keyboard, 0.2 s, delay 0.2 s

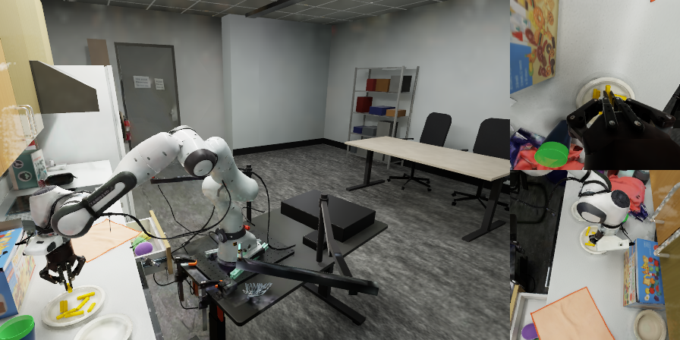R -630 662 806, 3 100 -1, 75 -1 66, 9. Camera 716, 0 30 95, 100 0 0

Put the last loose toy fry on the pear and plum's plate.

> d6 f10 s5 e1 x9
